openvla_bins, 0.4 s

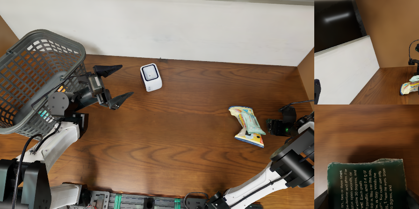R 555 103 880, 2 -2 100, 100 8 -2, 59. L -104 -75 586, 92 -39 -3, 38 91 -17, 92. Camera 847, 1 -48 -88

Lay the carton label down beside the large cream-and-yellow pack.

128 128 128 128 128 128 125 128 128 128 128 128 128 239
